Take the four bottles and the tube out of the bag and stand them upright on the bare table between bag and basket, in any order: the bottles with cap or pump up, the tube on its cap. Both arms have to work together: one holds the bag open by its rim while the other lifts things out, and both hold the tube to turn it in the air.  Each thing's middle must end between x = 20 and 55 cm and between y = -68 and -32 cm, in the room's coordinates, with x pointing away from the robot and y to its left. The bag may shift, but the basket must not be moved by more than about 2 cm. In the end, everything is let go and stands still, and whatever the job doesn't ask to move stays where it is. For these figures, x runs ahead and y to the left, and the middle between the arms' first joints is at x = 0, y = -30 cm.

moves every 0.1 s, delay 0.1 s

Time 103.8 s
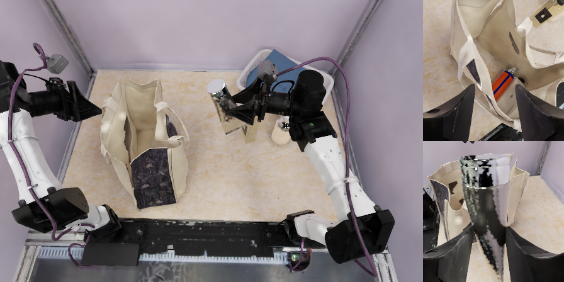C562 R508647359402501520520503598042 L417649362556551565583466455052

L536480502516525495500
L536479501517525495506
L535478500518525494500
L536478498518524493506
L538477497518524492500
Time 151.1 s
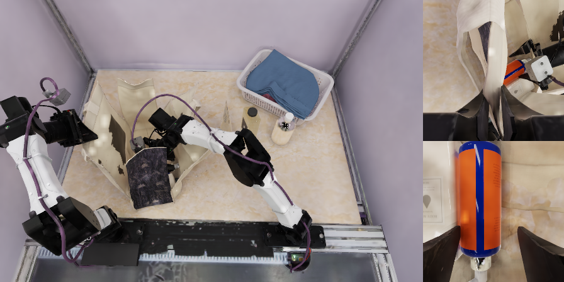C562 R444731349438571468466513593075 L405678356534568566591459496013

R489497525506500501500
R487496527507500503500
R488492525508500504500
R490488523509500505500
R494486516509501505500 L500501498
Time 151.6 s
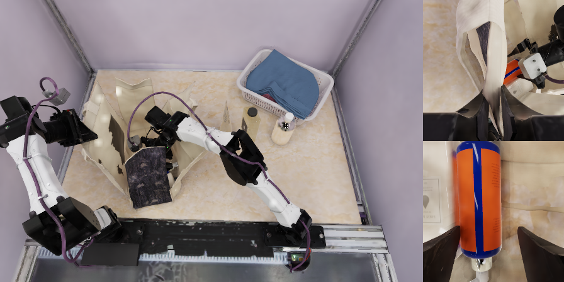C562 R443731350441573465465516592075 L405677356534567566591459496013

R497485510509501505500 L500501498
R498484506508501505500 L500501498
R498484506508501505500 L501501499
R499485504507501504500 L501501499
R500485504507502504500 L501501499
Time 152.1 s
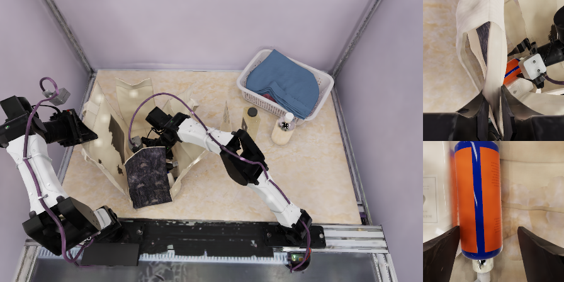C562 R443732350440572466465514592075 L405677356534567566591459496013

R501485503507502504500
R501483501506502504500
R500481499505501504500
R500480497504501503500
R500479497503501502500
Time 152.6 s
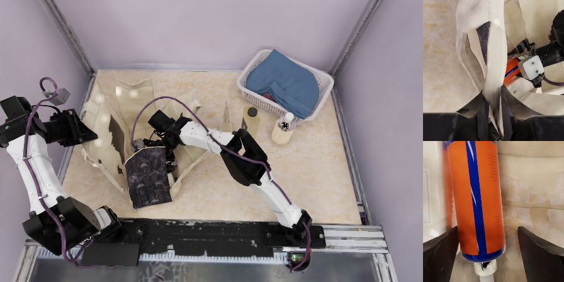C562 R444735350438573470465510593075 L405677356534567566591459496013

R500480497502501502500
R501480497
R500480496
R500480496
R501480497
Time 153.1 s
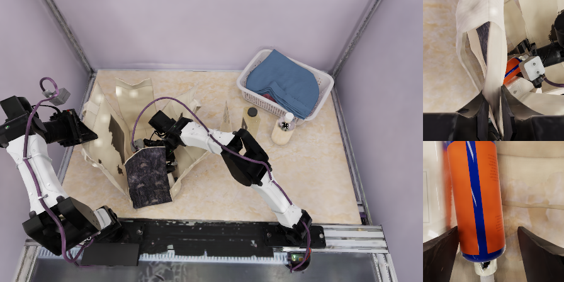C562 R444735350438573471465508594075 L405677356534567566591459496013

R500482497
R501486498
R502494498
R503501498
R502504498
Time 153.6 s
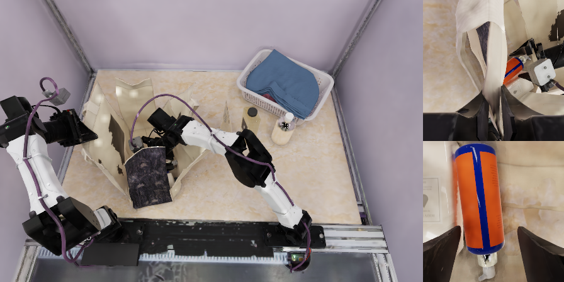C562 R443729350436572473465505594075 L405677356534567566591459496013

R502504499
R501503499
R500503500
R499503500
R499502500
R499502500
R499502500
R499502500
R499502500
R499502500
R499502500
R499502500
R499506500500497500500
R498511499500494500500
R497516498500492500500
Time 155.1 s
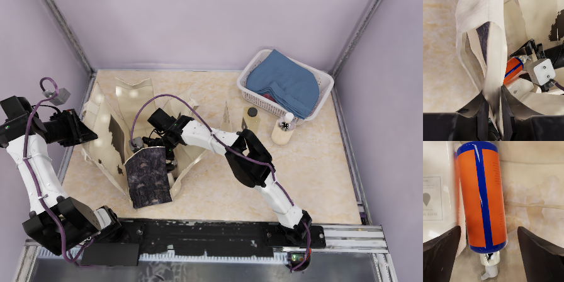C562 R444729349437572472466507594075 L405677356534567566591459496013

R496519498500491500500
R497516498500492500500
R497512500501492500500
R496509501501493500500
R496508501500494500500
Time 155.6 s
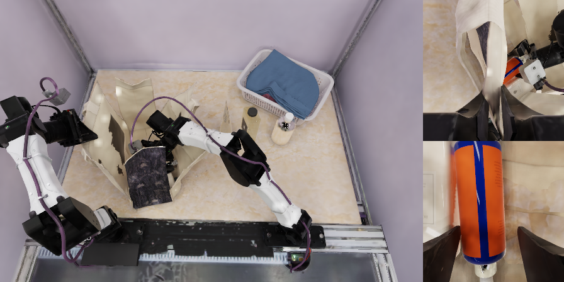C562 R442734350439572468460507591075 L405677356534567566591459496013

R497510501500495500500
R497512502501496501500
R497511503501497501500
R497509503501497501500
R497507503501498501500
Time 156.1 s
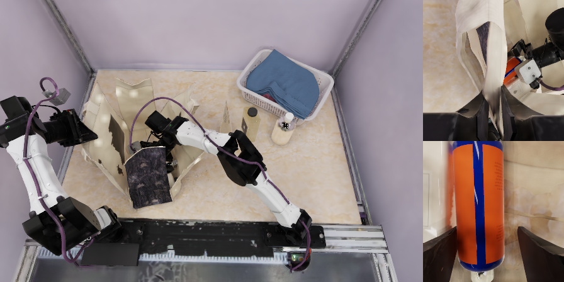C562 R442736349441572465457509590075 L405677356534567566591459496013

R497506503502498501500
R497506503502498501500
R497506504502498501500
R498506504502498501500
R498505503
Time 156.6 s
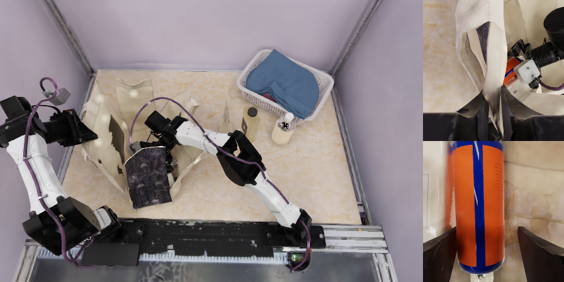C562 R441737349441572464456509590075 L405677356534567566591459496013

R499503503
R500502503
R500501503
R500501502
hold
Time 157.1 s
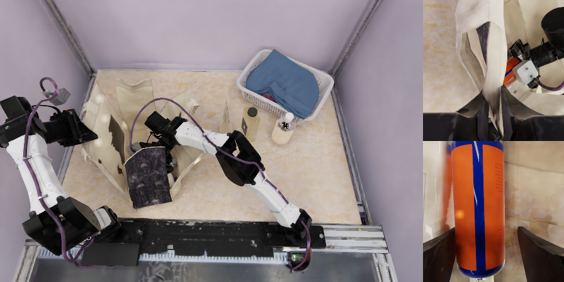C562 R441737350441572464455508589075 L405677356534567566591459496013

hold
R500501502
R500501502
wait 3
R500500501501501500460
R500500501500500500460
R500500500500500500460
R500500500499500500460
R500500499499500500460
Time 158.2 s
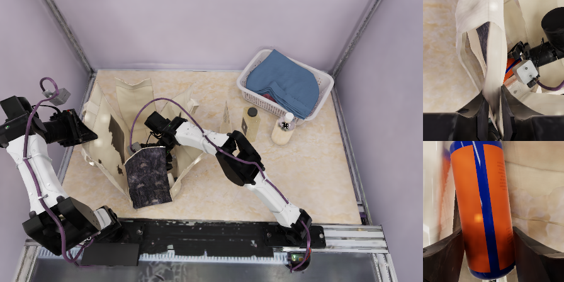C562 R441738350441572465455507589057 L405677356534568566591459496013

R500500499499500500460
R499482501
R499464503
R498447505500502502490
R497430505500503504490
R496412502500507509490
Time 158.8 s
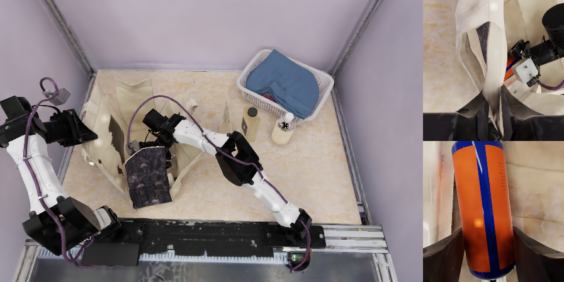C562 R440735352442574466456507590057 L405677356534568566591459496013

R498421499499506508490
R499412497499510511490
R500419497500508511490
R499423497501506511490
R497408498502509515490
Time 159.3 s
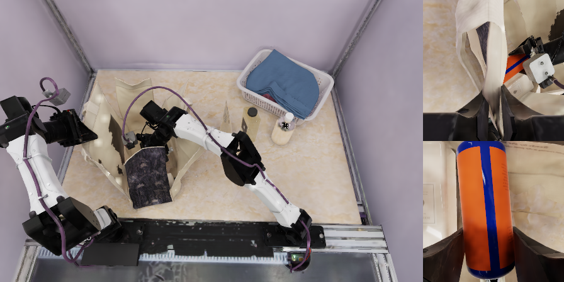C562 R440723353439573471463506593056 L405677356534568566591459496013

R497421498502507514490
R495407499503511517490
R495416498503508516490
R496427498502506514490
R496414499503509517490
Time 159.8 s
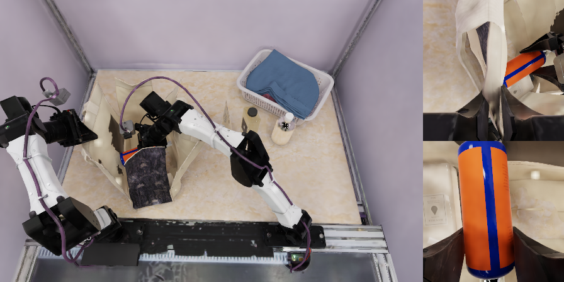C562 R439710354431570479472502596055 L405677356534568566591459496013

R497425498503508514490
R496405499504512518490
R496410498505509518490
R496419497505506517490
R495405496506508519490
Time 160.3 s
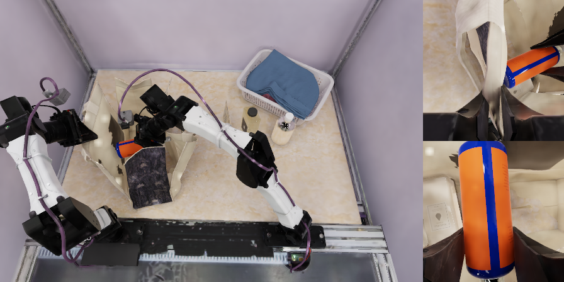C562 R439700356426566487483500599055 L405678356534568566591459496013

R496417495505506517490
R496423494505505516490
R497426493505502516490
R497429492506501515490
R496406494508505519490
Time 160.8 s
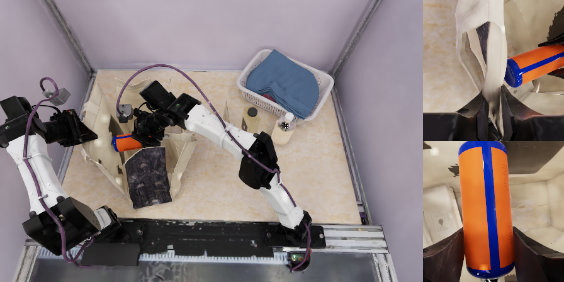C562 R439695357424565492490500599055 L405678356534568566591459496013

R496406494508505519490
R497410494508504519490
R501427492506502515490
R512424496506506513490
R520414499507511512490
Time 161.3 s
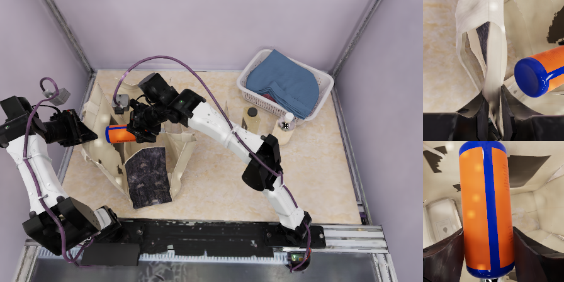C562 R437681357419558499495496600055 L405678356534568566591459496013

R519419498507510511490
R517425496506507511490
R528433493506505508490
R539444493505504504490
R550449494505505500490
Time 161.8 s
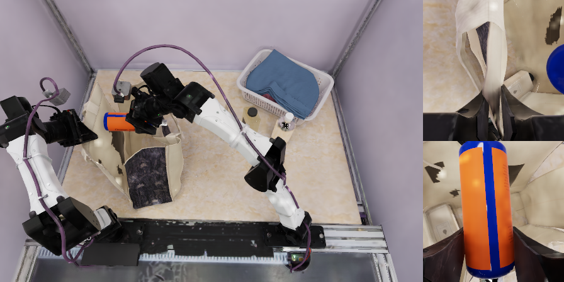C562 R441670358417555508504492600055 L405678356534568566591459496013

R545453495505504501490
R549459497506503499490
R553466500506503498490
R558473501506502495490
R550477500505501496490
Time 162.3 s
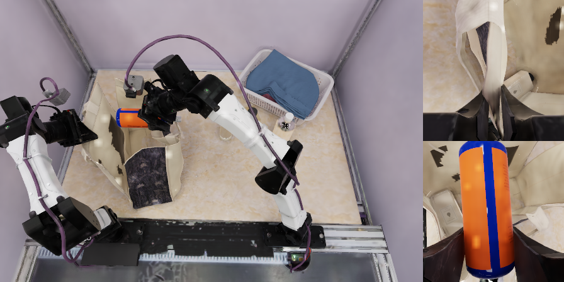C562 R455662357421560512507490599055 L405678356534568566591459496013

R550477499506501495490
R551479497506500494490
R556480496505500492490
R550480495505500494490
R552480496505500494490
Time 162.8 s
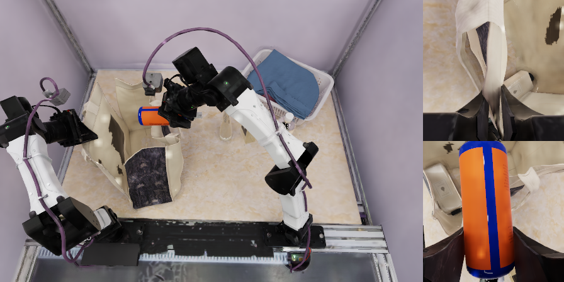C562 R470661359428568514508488599055 L405678356534568566591459496013

R553479496507500494490
R558479496507500493490
R550481496506500494490
R551488496506500492490
R551495497505499489490
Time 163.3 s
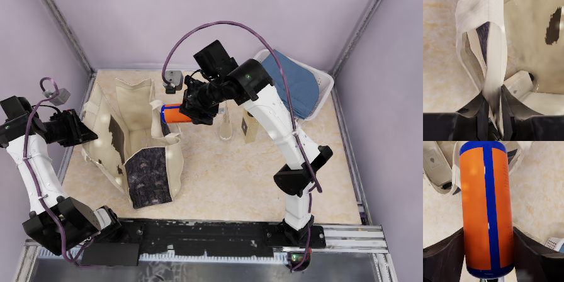C562 R486658360436574519509484598055 L405678356534568566591459496013

R555499498505499487490
R548498498504500489490
R549502498505500487490
R549505498505500486490
R553509500505500484490
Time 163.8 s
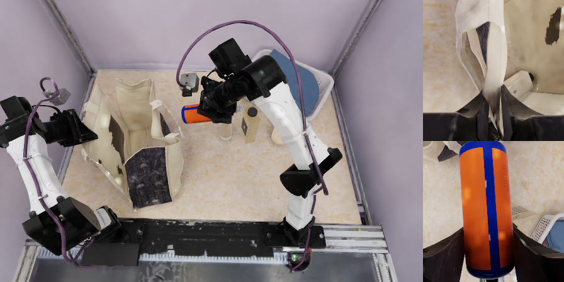C562 R501662363448583522508479597055 L405678356534568566591459496013

R545504500505500487490
R545506501505500486490
R544509501505499485490
R548514501505499483490
R552515502505499482490
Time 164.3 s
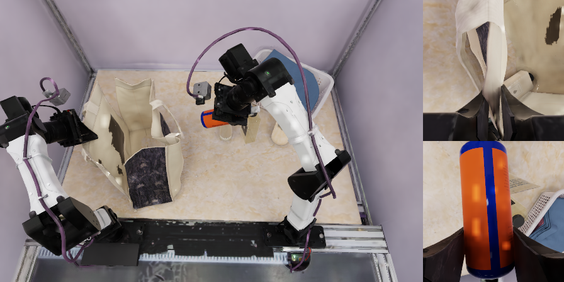C562 R514667365463590524505476597055 L405678356534568566591459496013

R553514502505498481490
R550512501505498482490
R550512499505497481490
R551513496504496480490
R551512495503496480490
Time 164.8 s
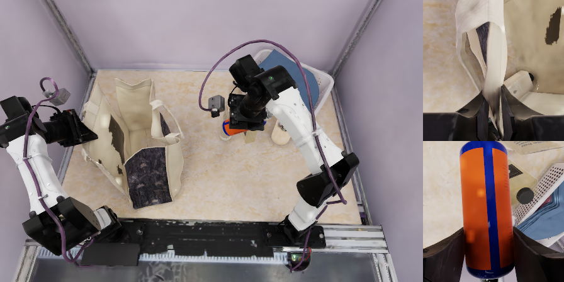C562 R530677365485596524497475597055 L405678356534568566591459496013

R553511493502496480490
R554511491501496479490
R552511489500496479490
R553511486498495478490
R554511484497495478490
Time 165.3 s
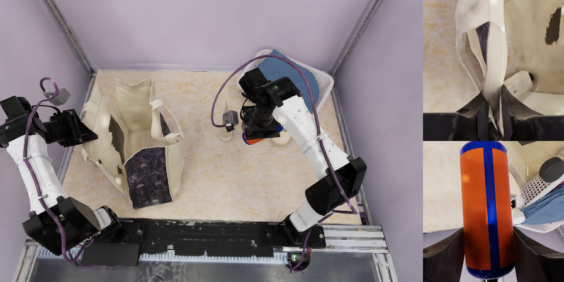C562 R544684364502597523490478597055 L405678356534568566591459496013

R552510484497495478490
R554510480495494477490
R554509478494493476490
R551508478494494477490
R550512478493494476490
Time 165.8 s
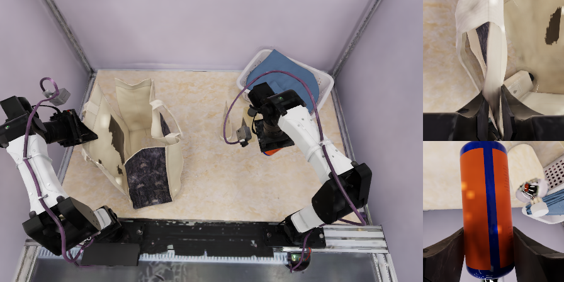C562 R557692359520596518481485597055 L405678356534568566591459496013

R546515479493494477490
R542517480493494477490
R534509484495495481490
R526506488497495484490
R521505492499496486490
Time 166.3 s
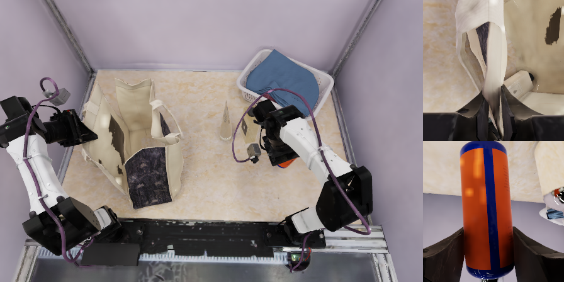C562 R567701355534593514474495596055 L405678356534568566591459496013

R520507492499497486490
R518507491498497486490
R517504491498497487490
R517502491498498488490
R516501491497498488490
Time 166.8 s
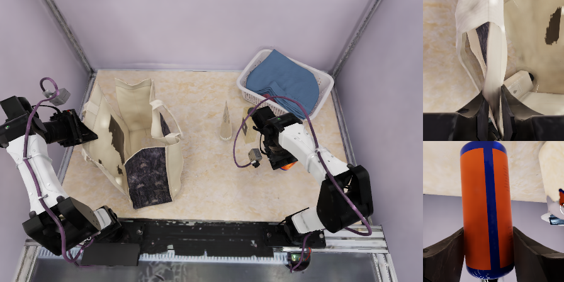C562 R569707355539591517473494596055 L405678356534568566591459496013

R516501490497497487490
R515502490496497487490
R515501489496497487490
R515497490496498488490
R515495490496498489490
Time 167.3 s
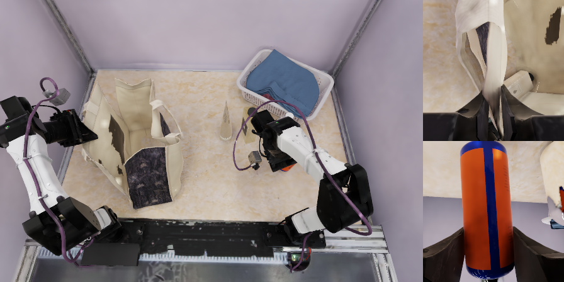C562 R569709355540590518472493596055 L405678356534568566591459496013

R515494490495498489490
R515494489495498489490
R515494488494498489490
R515495488494498489490
R512495489495498491490
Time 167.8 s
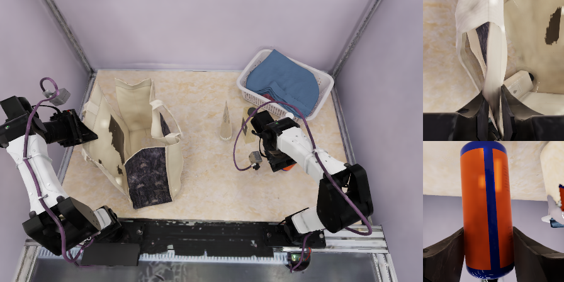C562 R570709355542589519471494596055 L405678356534568566591459496013

R509496491495499493490
R505497494497499496490
R503498497
hold
hold
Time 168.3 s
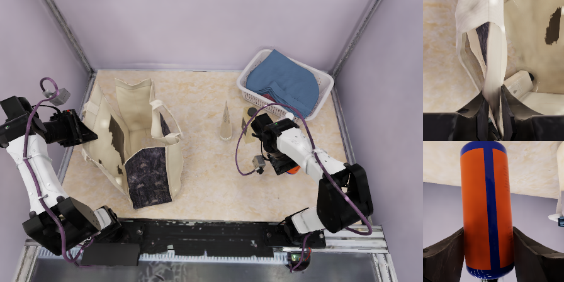C562 R573708353549586516470500595055 L405678356534568566591459496013

hold
hold
R498509501504501497490
R498516501507501494490
R497521502510501491490
R497517505510502494490
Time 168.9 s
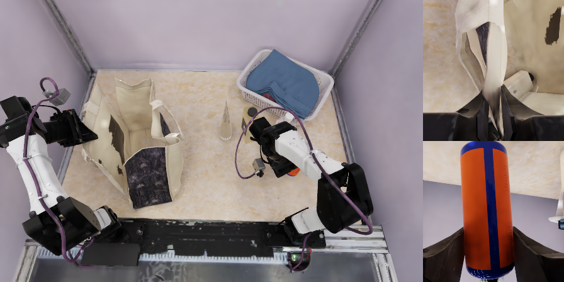C562 R573711351552584517467502594055 L405678356534568566591459496013

R498514509511504496490
R499511510510504498490
R499511509509503499490
R498510507506503499490
R498510506505502500490
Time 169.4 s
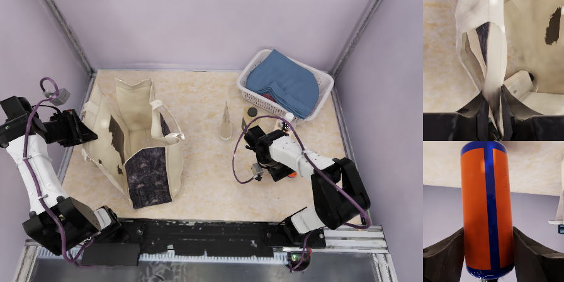C562 R572715352556580521468498595055 L405678356534568566591459496013

R498510506505502500490
R499511505505502500490
R499510504504502500490
R498508505504502500490
R498505505504502500490
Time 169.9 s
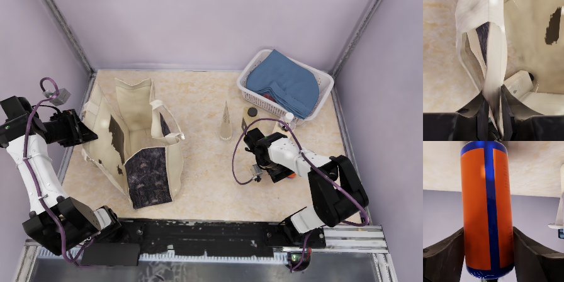C562 R572718352556580522468497595055 L405678356534568566591459496013

R499503504504502500490
R499503504503502500490
R499502503503502500490
R499502503503502500490
R499502503503502500490
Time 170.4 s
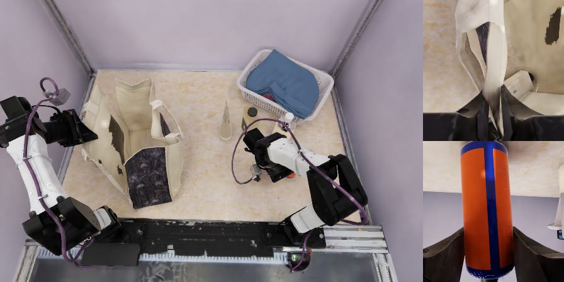C562 R572719352556579523468496595054 L405678356534568566591459496013

R500501502502502500490
hold
hold
hold
hold
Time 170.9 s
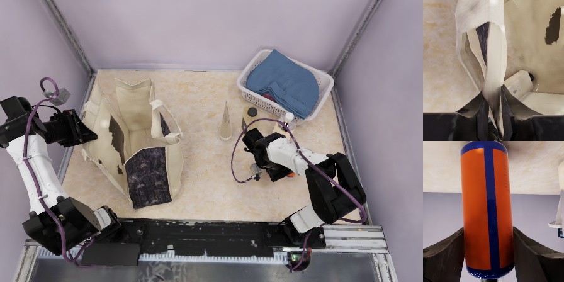C562 R572719353557578523470494595054 L405678356534568566591459496013

R499501500500500501525
R499501500500500501525
R499501500500500501524
R498503499
R498503499
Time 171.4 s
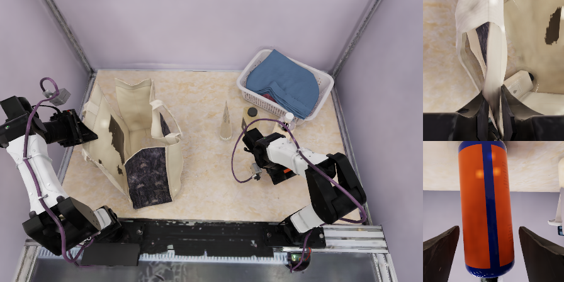C562 R572718353558577524469493595078 L405678356534568566591459496013

R498503499
R498503499
R490495495
R481487492
R474479489
R472474487
R484481486497502500500
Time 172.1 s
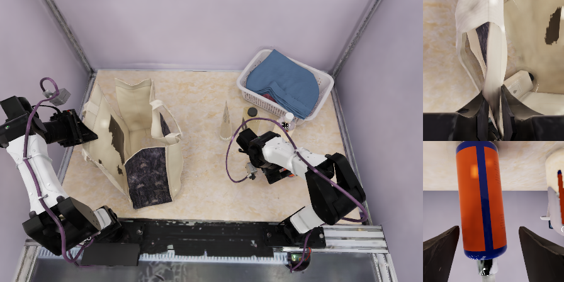C562 R566715353556578528467490594078 L405678356534568566591459496013

R495490486495503498500
R503497488495503498500
R503499492496503498500
R501499494497502499500
R501499495497501499500
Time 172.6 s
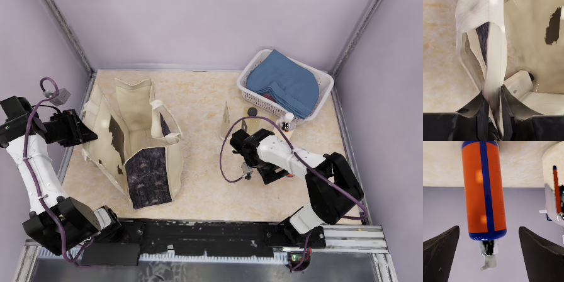C562 R563712351557578526469491595078 L405678356534568566591459496013

R500498497
R499498498
hold
hold
hold
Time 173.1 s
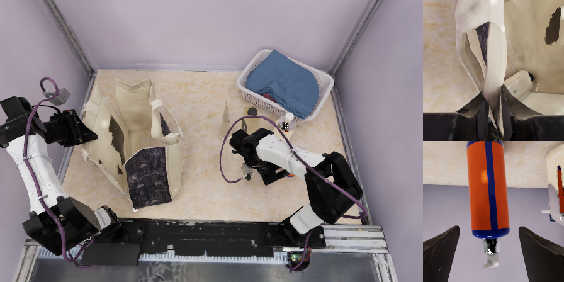C562 R563711350558578524470494595078 L405678356534568566591459496013

hold
hold
R486489498500500502500
R471477495500501504500
R460473500500503511492
R460476504500507516492
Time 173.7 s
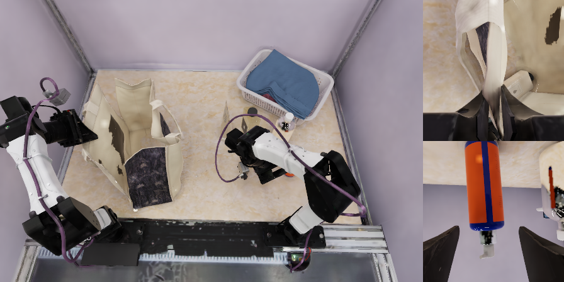C562 R557707350555580525468492594078 L405678356534568566591459496013

R477487502498508513494
R477490503497508515492
R474490505497507517492
R477491506497506515494
R473487509498506518492
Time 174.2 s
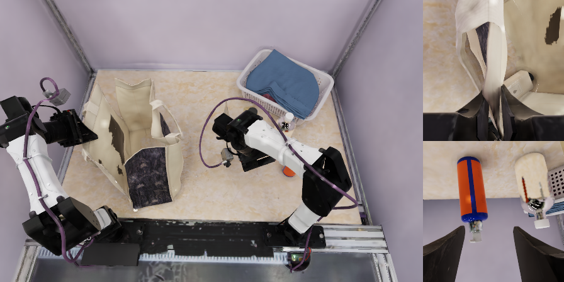C562 R544700354539589523476485596064 L405678356534568566591459496013

R472487508498506519493
R477489507498505517495
R472484510499505520492
R469481510498505522492
R461474514498505525487
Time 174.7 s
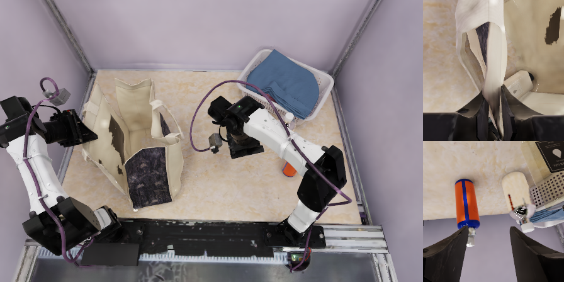C562 R534694357520596522483482597052 L405678356534568566591459496013

R458470515499504528492
R459468512498503528487
R460467509498502528492
R460463508498501529487
R460461507498500529491
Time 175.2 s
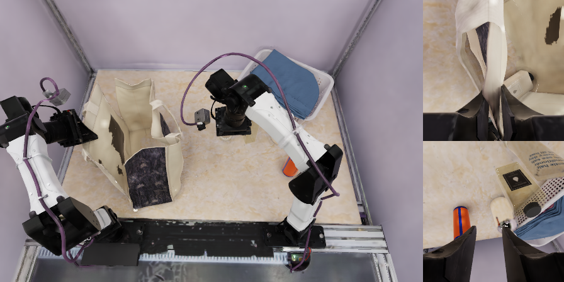C562 R519681363490597522493477597034 L405678356534568566591459496013

R461459504498498530486
R462457503499497530492
R458458498499496530489
R453458497499496530493
R449466496498496528492
